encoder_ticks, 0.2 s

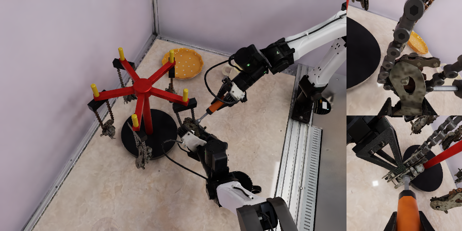R joints 37 84 57 -13 -11 -46, 315 -119 174, 48 61 -63, 86 -21 46, 24. L joints -51 116 58 42 -1 -41, 350 -24 116, 62 -74 -28, -47 -63 63, 35. Camera 242 413 885, 23 -50 -83, -91 -41 0
2471,2999,2697,1895,1923,1529,24,1468,3363,2706,2525,2038,1587,35

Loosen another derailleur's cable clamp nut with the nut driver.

2472,2993,2687,1907,1909,1083,0,1468,3363,2706,2529,2042,1586,1
